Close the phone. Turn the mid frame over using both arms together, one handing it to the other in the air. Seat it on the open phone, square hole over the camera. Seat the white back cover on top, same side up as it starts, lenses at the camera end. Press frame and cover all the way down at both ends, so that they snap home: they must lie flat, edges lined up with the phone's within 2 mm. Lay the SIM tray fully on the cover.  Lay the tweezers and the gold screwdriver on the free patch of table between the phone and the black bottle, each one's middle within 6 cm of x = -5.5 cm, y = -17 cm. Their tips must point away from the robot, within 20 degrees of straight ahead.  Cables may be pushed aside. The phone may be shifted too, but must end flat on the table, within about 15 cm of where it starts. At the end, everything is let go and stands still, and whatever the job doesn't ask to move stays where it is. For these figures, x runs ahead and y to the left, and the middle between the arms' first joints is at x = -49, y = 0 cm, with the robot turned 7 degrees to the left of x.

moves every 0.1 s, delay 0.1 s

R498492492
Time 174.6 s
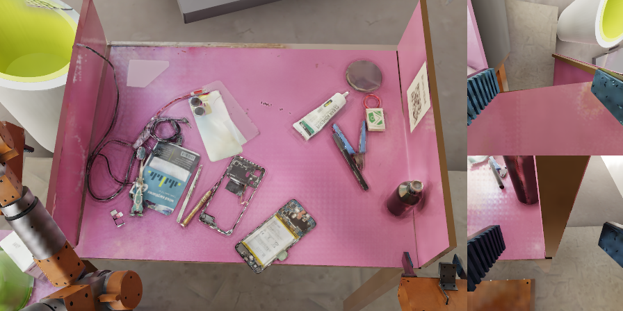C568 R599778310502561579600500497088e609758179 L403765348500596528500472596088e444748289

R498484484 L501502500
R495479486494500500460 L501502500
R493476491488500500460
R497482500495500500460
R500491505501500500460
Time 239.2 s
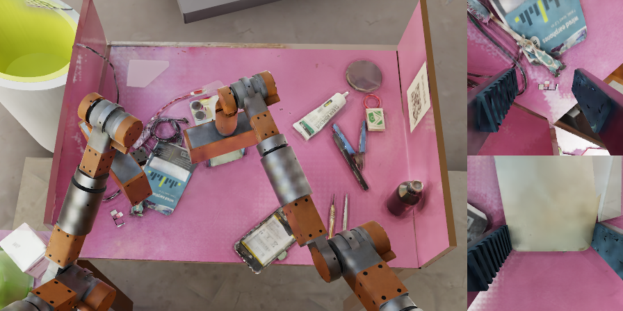C568 R500791368498600506594500533074e544728299 L452773344503600491560491420051e432750295

R500475501
R500475501
R499485501
R499496501
hold
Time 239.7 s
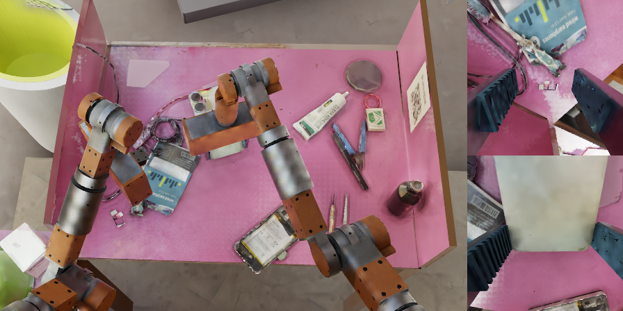C568 R500780368498600506595500533074e543726301 L452773344503600491560491420051e432750295

hold
R501501499500502500490e500502499
R504501497500505500490e501506497
R507501493500509500490e502511494
R510502488500514499490e503516491
R512503484500518499490e504519488
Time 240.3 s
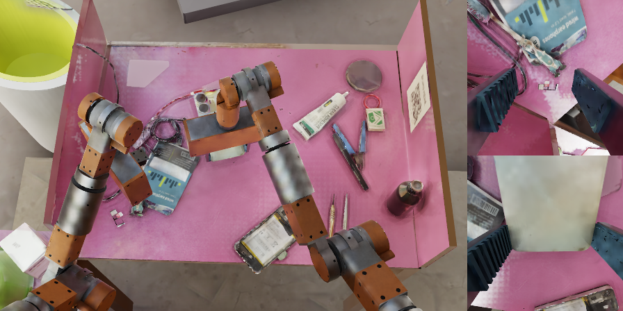C568 R501780366498600507597500523074e544729298 L452773344503600491560491420051e432750295

R513504479500520500490e505523485
R515504475500522500490e506525482
R516504471500524499490e506526480
R515503467500525499490e506526478
R515503463500525500490e506526475
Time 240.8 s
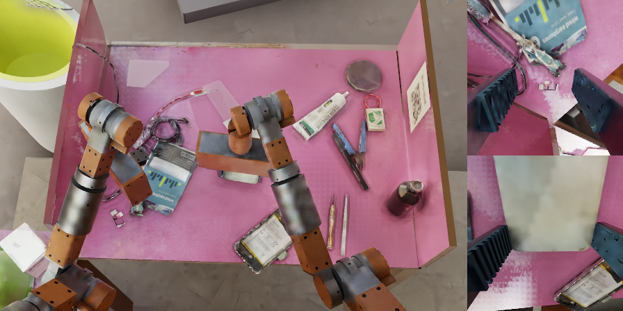C568 R509781352502600506598499480074e546741289 L452773344503600491560491420051e432750295

R515503461501525500490e507526474
R514502459501524500490e507524474
R513501461500522500490e506521475
R512501463500520501490e505518477
R509501466501517501490e505516479
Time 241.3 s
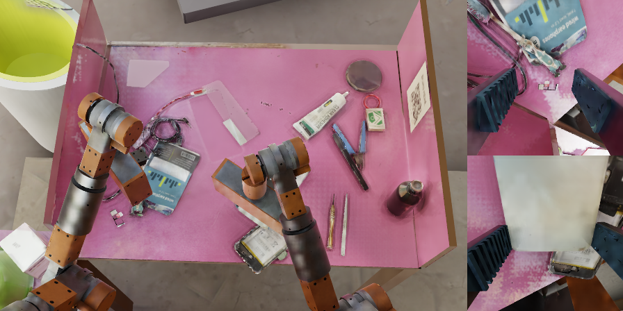C568 R516782331505600505579500438074e549753277 L452773344503600491560491420051e432750295

R508501472500514500490e504512483
R506500479500510500490e502508488
R503500488500506500490e501504493
R501500496e500501497
hold
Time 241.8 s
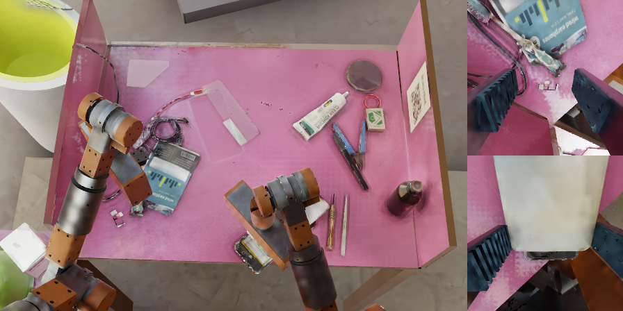C568 R519782320505600505565500424074e550758269 L452773344503600491560491420051e432750295

hold
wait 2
R493503493e497502493
R482509482e490504482
R480509480e489503480
R489504489e495502490
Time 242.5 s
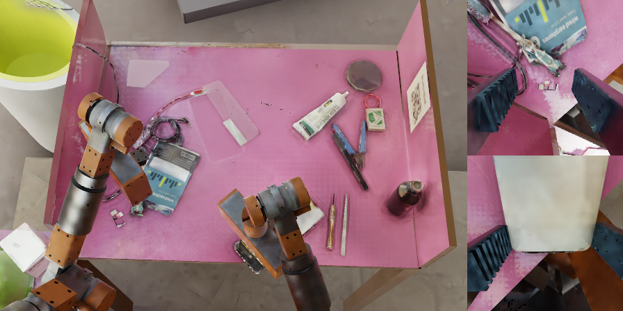C568 R515784315506600505565500424074e549759266 L452773344503600491560491420051e432750295

R497501497
hold
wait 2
R500500501501499500490
R499501501
R500502500
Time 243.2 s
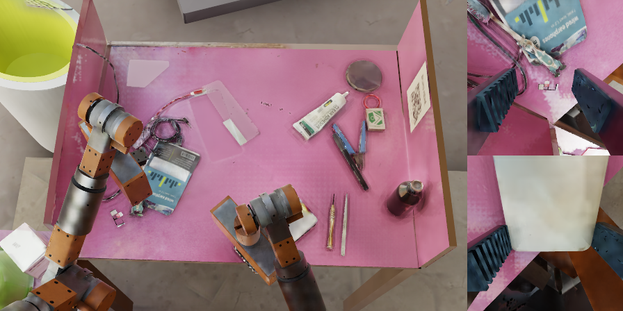C568 R513784314506600505565500424074e547759263 L452773344503600491560491420051e432750295

R500502500
R500503500
R500504500
R500504500
R500502500e506501504
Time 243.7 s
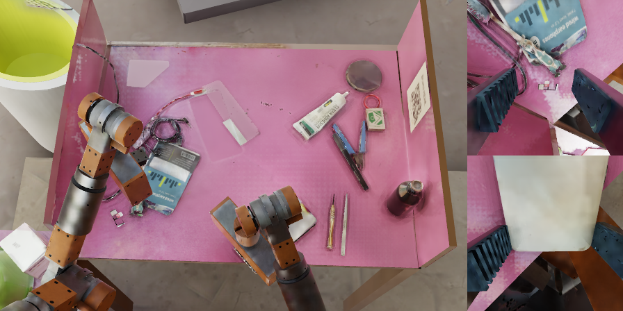C568 R512786314505600506565501424074e548760263 L452773344503600491560491420051e432750295

R500502500e507501505
R501503501
R500503500
R500503500
R500504500
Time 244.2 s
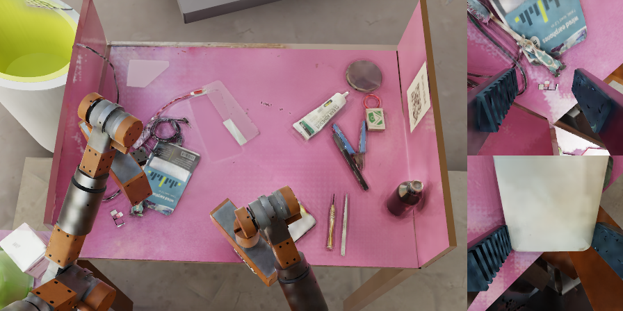C568 R512787314505600506565501424074e549760263 L452773344503600491560491420051e432750295

R500502500
R500502500
R500503500
R500504500
R500504500
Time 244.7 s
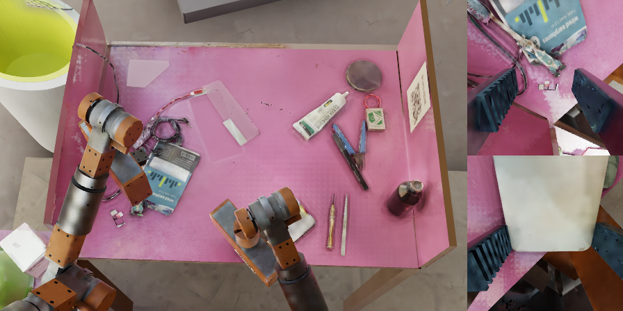C568 R512789314505600506565501424074e550761263 L452773344503600491560491420051e432750295

R500503500
R500500500
R500500500
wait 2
R500500500500500500514
R500498500500500500509
R500495500500500500506
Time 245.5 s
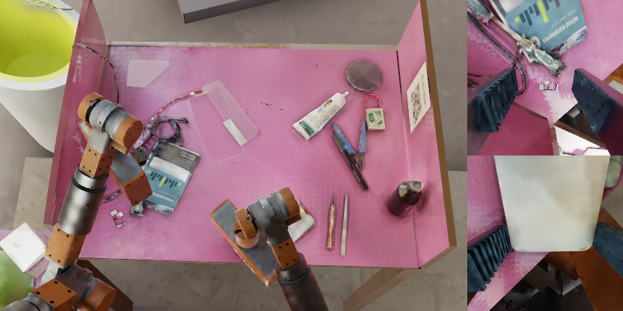C568 R512789314505600506565501424081e550761262 L452773344503600491560491420051e432750295

R500491500
R500494501500500500460
R500499501500500500460
R500500500500499500467
R499499500501499500479
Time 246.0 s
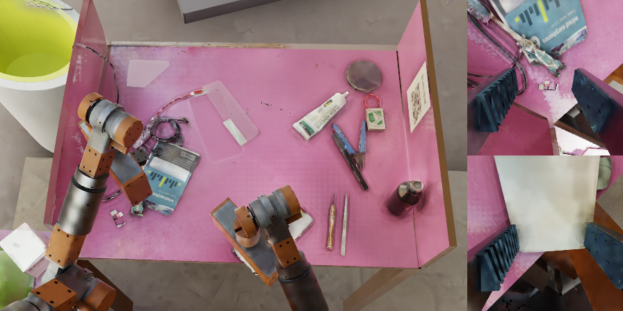C568 R513787314506600505565500424055e550760263 L452773344503600491560491420051e432750295

R499500500501500500492
hold
hold
hold
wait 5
R500500501497497503485
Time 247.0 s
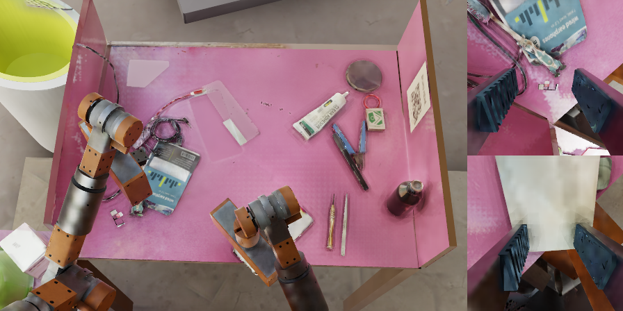C568 R513787314506600505565500424042e550760264 L452773344503600491560491420051e432750295

R500500503494494505485
R500500503495496504493
R500502502
R500503500
R501503499
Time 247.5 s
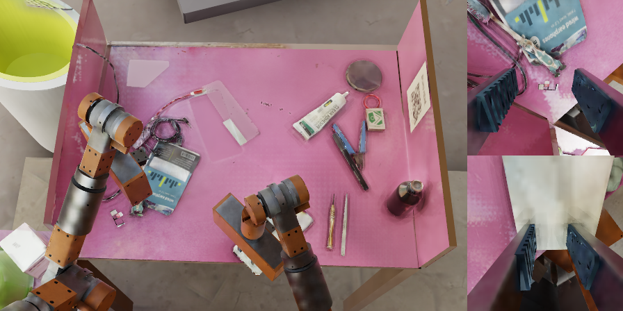C568 R512787314500600500569500428028e550760265 L452773344503600491560491420051e432750295

R500503500
R500504500
R500504500
R500503499
R500503499
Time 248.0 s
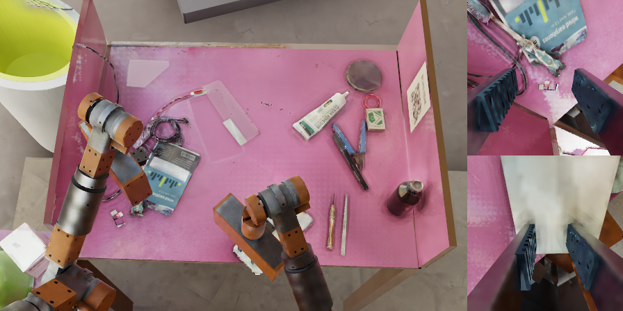C568 R512789315500600500569500428027e551760265 L452773344503600491560491420051e432750295

R500500500
R500500500
R500501500
R500499499
R501498499
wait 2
R500493500
R500487500
R500491501
R500498501
hold
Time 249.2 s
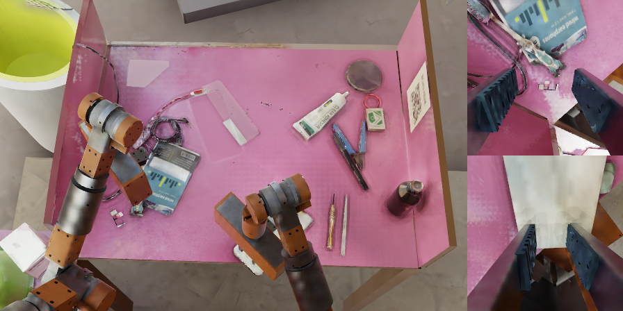C568 R513786314500600499569500428027e551759267 L452773344503600491560491420051e432750295

hold
R515501513e507500506
R550503541e523500520
R577501558e535499530
R566499546e531498525
R528499519e514499511
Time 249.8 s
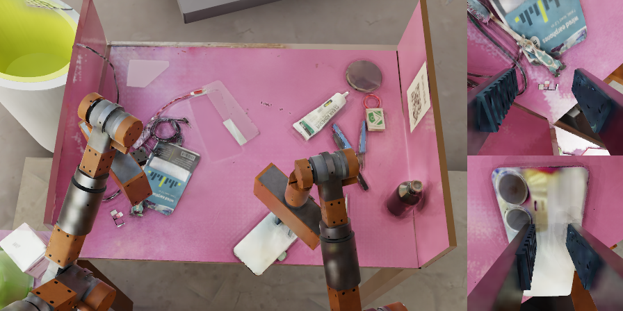C568 R534786331500600500569500428027e559759273 L452773344503600491560491420051e432750295

R505499504
hold
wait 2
R500502500501500500500
R501503500
R501503499
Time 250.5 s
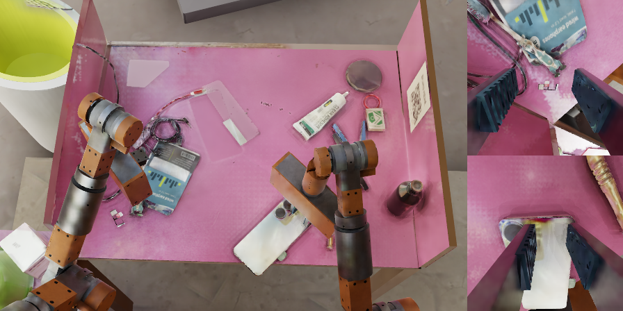C568 R539786334500600500569500428027e562759276 L452773344503600491560491420051e432750295

R501503500501499499500
R501502500
R500502500
R500503500
R501504500
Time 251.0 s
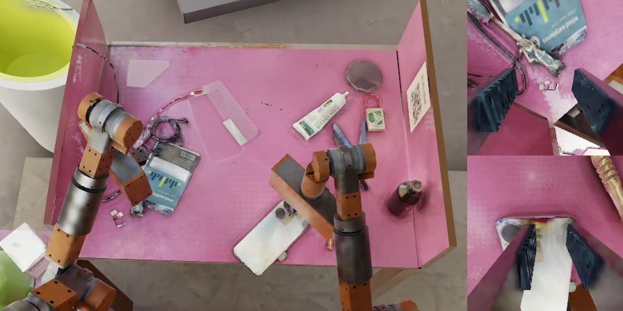C568 R539787334501600502570501428027e562760275 L452773344503600491560491420051e432750295

R500504500
R500502500
R500502500
R500503500
R501503500
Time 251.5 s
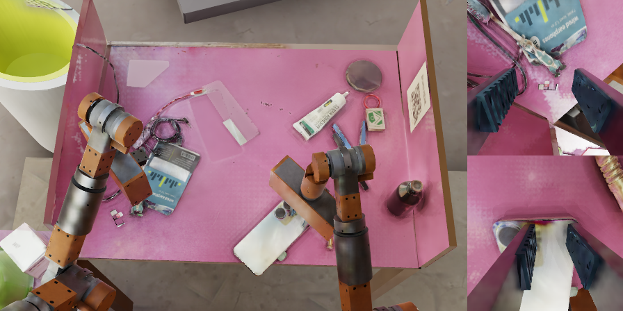C568 R539789334501600502570501428027e563760275 L452773344503600491560491420051e432750295

R500500500
R500500500
R500500500
R500499500
R501499500
R501499499
R500493500
R500487500
R500485500
R500485501
R500491501
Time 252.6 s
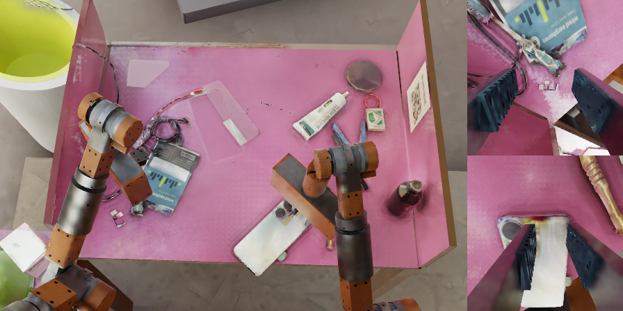C568 R539784333501600501570500428027e563759276 L452773344503600491560491420051e432750295

R500498501
hold
hold
R503498499501500499500e500501498
R513495497505500495500e500504493
R525490492508500491500e500508485
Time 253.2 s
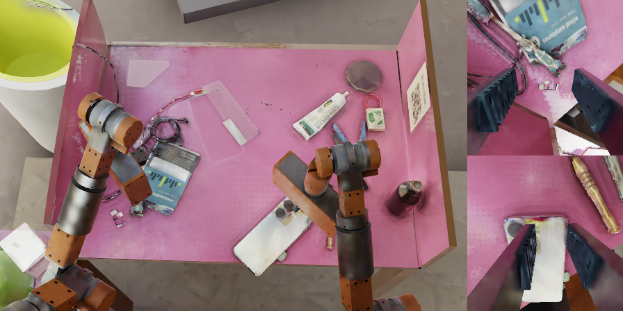C568 R541782333503600504570500428027e562759276 L452773344503600491560491420051e432750295

R532485485510500489500e499511480
R537481479512501488500e500512476
R537478472511503488500e500512474
R535478468509504490500e499510475
R530481468508504493500e499509477
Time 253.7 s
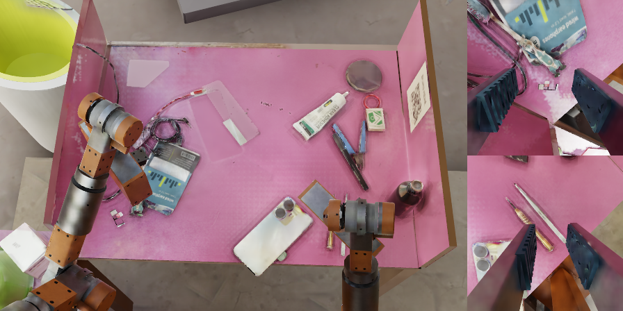C568 R560771322526594522567499426027e562764266 L452773344503600491560491420051e432750295

R523485473507504495500e500507481
R514491483504503497500e500504489
R504497493e500501496
hold
hold
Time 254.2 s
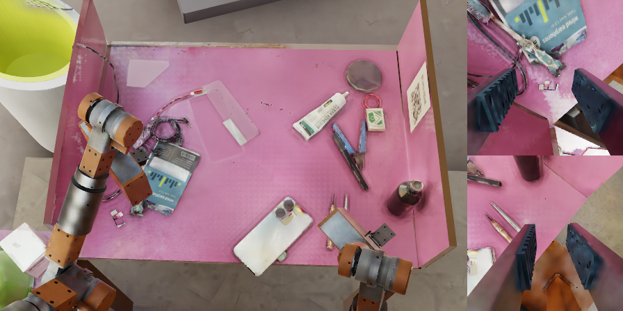C568 R568766312533590528563500423027e562767259 L452773344503600491560491420051e431750294

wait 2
L489512489500503505500e497510490
L469533468499507514500e489528469
L468536462499507515500e488530464
L486518479499504506500e494515480
L498504495
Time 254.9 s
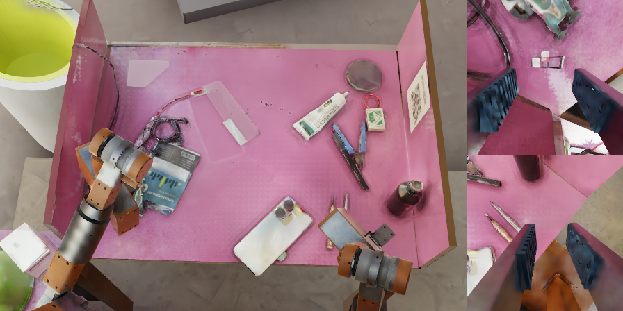C568 R568766312533590528563500423027e562767259 L442783334486599491554500416051e428758285

L500500500
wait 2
L500501500
L500502500
L500502500
L500502500
L500503500
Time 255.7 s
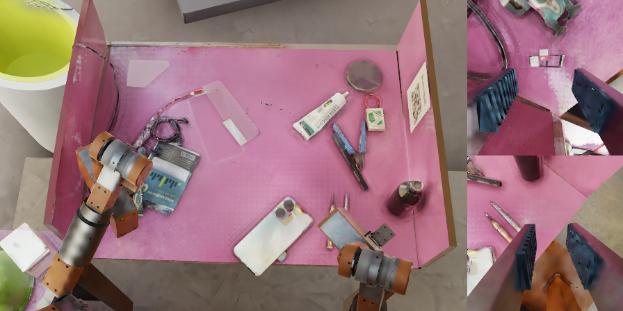C568 R568766312533590528563500423027e562767259 L442784334486599491553500415051e428759284

L501503500499500501500
hold
L500501500
L500502500
L500503500
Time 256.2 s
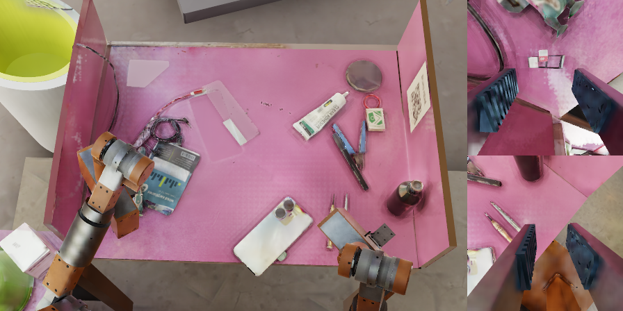C568 R568766312533590528563500423027e562767259 L442785333485598490553500415051e428759284

L500503500
L500503500
L500502500
L500502500
L500503500
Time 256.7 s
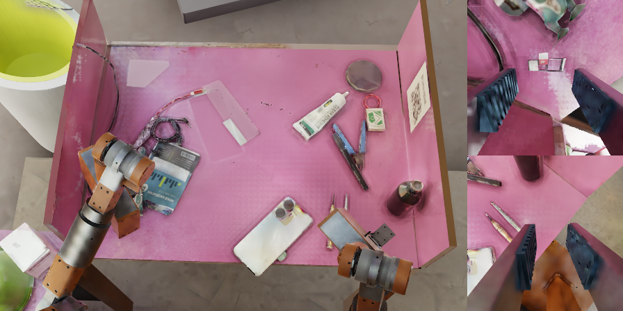C568 R568766312533590528563500423027e562767259 L442786334486599491553500415051e428759283

L500503500
L499502500
L500502500
L500503500
L500503499
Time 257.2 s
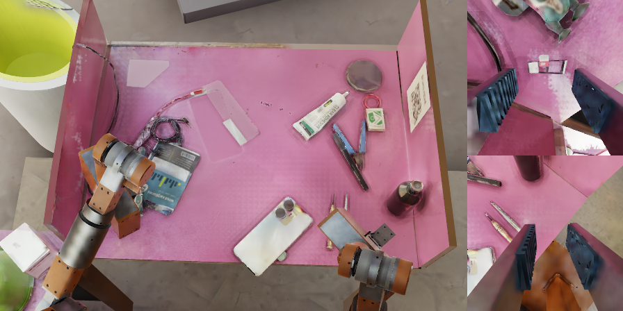C568 R568766312533590528563500423027e562767259 L442787334486599491553500415051e427760283

L500502499
L500502500
L500502500
L500503500
L500503500
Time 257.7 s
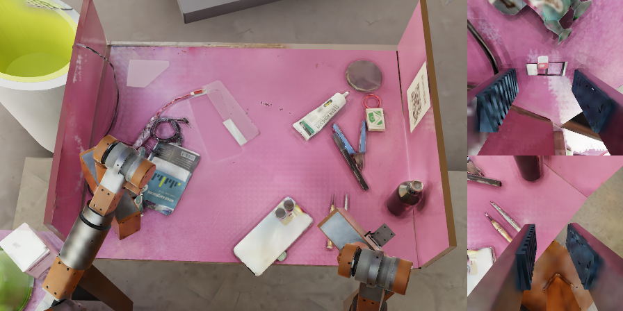C568 R568766312533590528563500423027e562767259 L442788334486599491553500415051e427760282

L499502500
L500502500
L500503500
L500503500
L500502500
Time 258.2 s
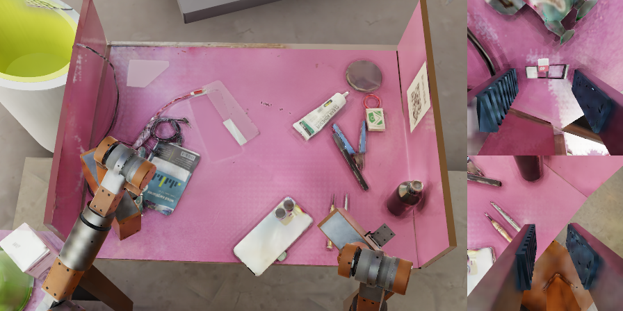C568 R568766312533590528563500423027e562767259 L442790334486599491553500415051e427760282

L500502500
L500503500
L500503500
L499503500
L499502499
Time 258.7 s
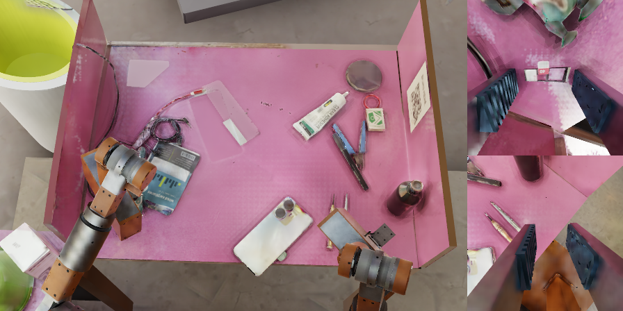C568 R568766312533590528563500423027e562767259 L442791334486599491553500415051e426761281

L500500500
L500500500
L500500499
hold
L500500500500500500460
L500500500500500500460
L500500500500500500460
L500500500500500500463
L500500500500500500463
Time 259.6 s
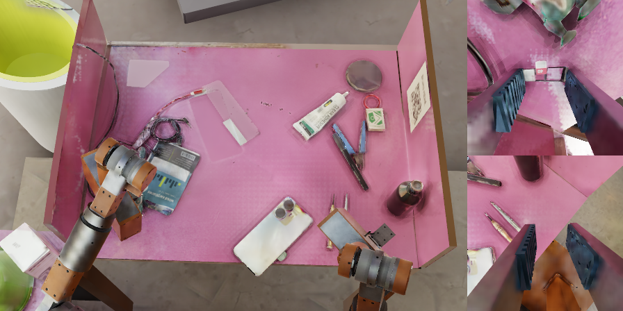C568 R568766312533590528563500423027e562767259 L442791334486599491553500415037e427761281

L500500500500500500463
L501489500
L503478500
L507475500
L511475500
L506486500
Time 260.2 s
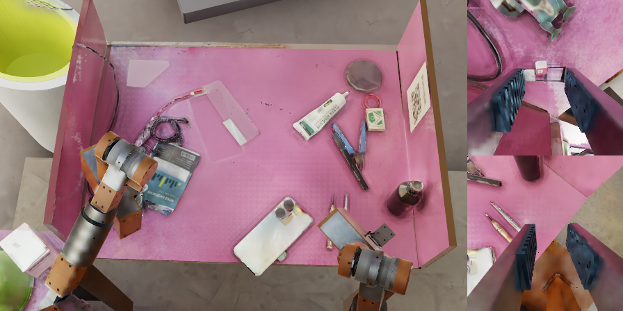C568 R568766312533590528563500423027e562767259 L443783333485598490553499415037e429758284

L502496501
hold
hold
L510501502500505499490e502499501
L537503506501516496490e509496503
L569504507502530492490e516492505
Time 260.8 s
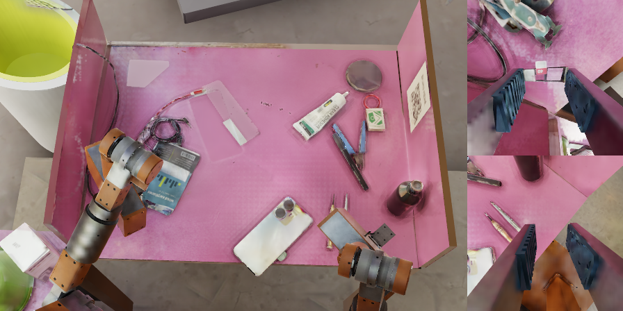C568 R568766312533590528563500423027e562767259 L449781334486599492547499412037e432756286

L594505501502539490490e522488507
L605505488502543490490e526486507
L603505474501543490490e526485506
L591505465500538492490e524486505
L568505467499529494490e520488504
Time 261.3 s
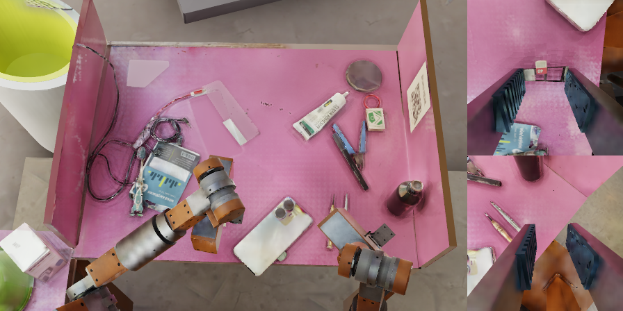C568 R568766312533590528563500423027e562767259 L500784327503600499474499403037e443751289

L538503479499517496490e512492502
L513500492500506499490e504497501
L502499499
hold
hold
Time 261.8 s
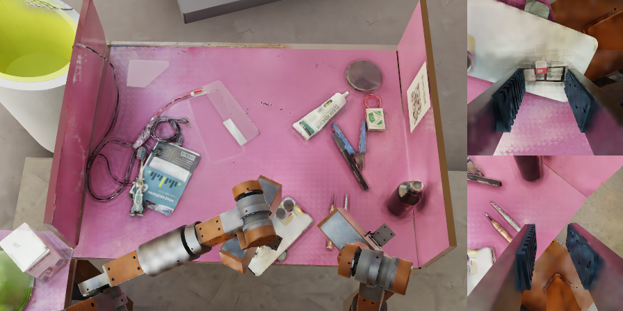C568 R568766312533590528563500423027e562767259 L515785319507600497454500411037e448748289

hold
L500501500
L500502500
L499502500
L499503500
L500503500e505504492
L499502500e505504491
L500502499
L500502499
L500502500
L500502500
L500503500
L500503500e504503494
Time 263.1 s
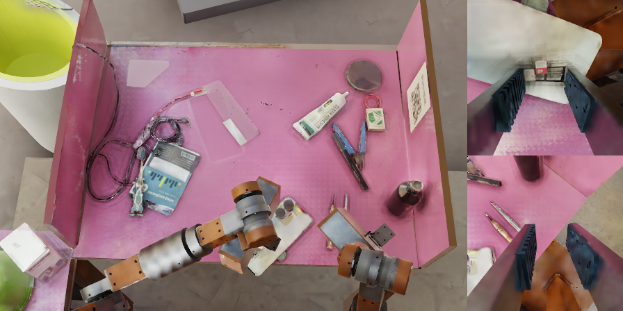C568 R568766312533590528563500423027e562767259 L514787319507600497454500411037e449749287

L500502500e504503493
L501502499
L500502500
L500502500
L500500500
L500500500
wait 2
L500499500500500500518
L500497500500500500518
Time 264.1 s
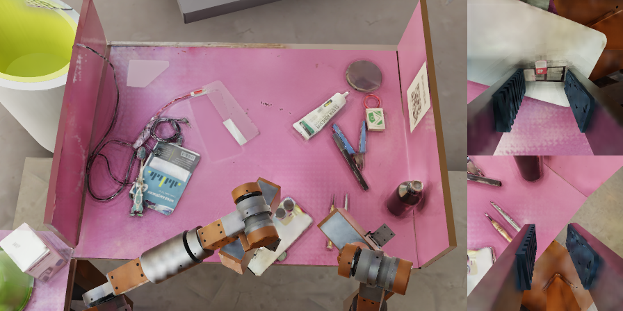C568 R568766312533590528563500423027e562767259 L514788319507600497454500411038e450749286

L500488500500500500514
L500480500
L498473501
L495469501
L493470502
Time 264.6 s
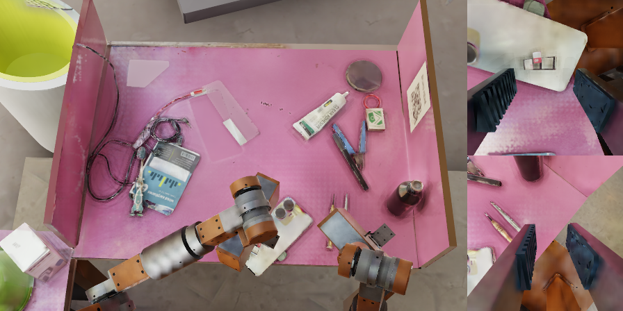C568 R568766312533590528563500423027e562767259 L513780319506600496454500411054e452747287

L491473503
L495486502
L500497501
hold
hold
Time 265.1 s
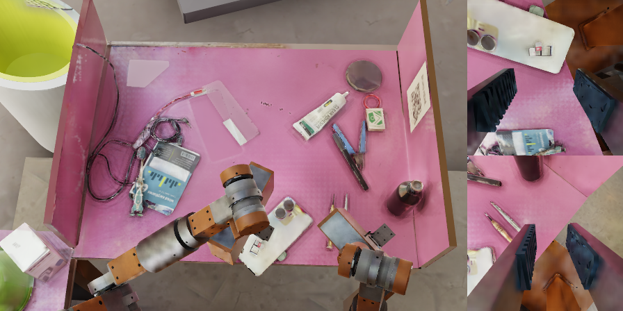C568 R568766312533590528563500423027e562767259 L510770320506600497454500411054e453744289

hold
hold
hold
hold
hold
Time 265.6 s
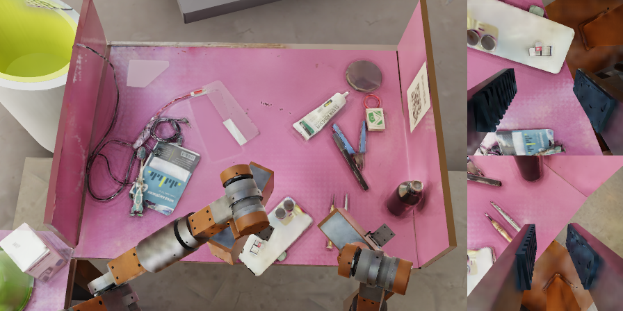C568 R568766312533590528563500423027e562767259 L510770320506600497454500411054e453744289

hold
hold
hold
hold
hold
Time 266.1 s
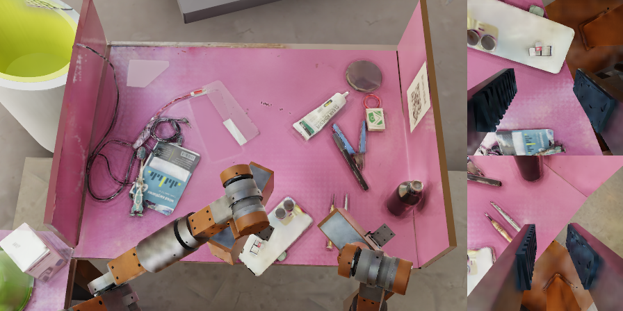C568 R568766312533590528563500423027e562767259 L510770320506600497454500411054e453744289

done
